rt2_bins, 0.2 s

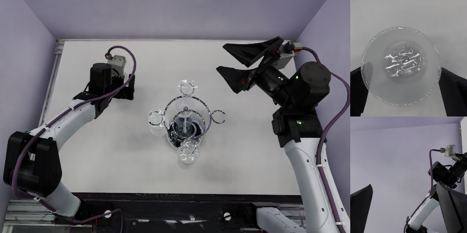R 394 -158 398, 76 65 -2, -2 0 -100, 86. L 486 197 73, 74 -17 -65, -22 -97 0, 85. Camera 71 -37 850, 35 2 -94, 2 -100 -1

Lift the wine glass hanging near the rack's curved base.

0 128 128 128 128 128 128 1 128 128 128 128 128 128 0
